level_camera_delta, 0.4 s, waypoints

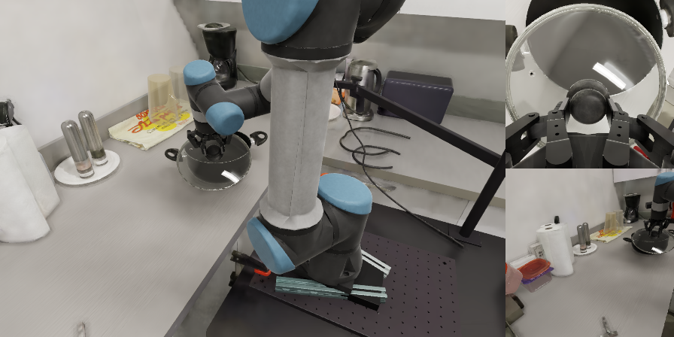R -124 508 821, 2 95 32, 99 -6 13, 42. Camera 675, 0 58 82, 100 0 0

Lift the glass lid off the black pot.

R525517431523502506460
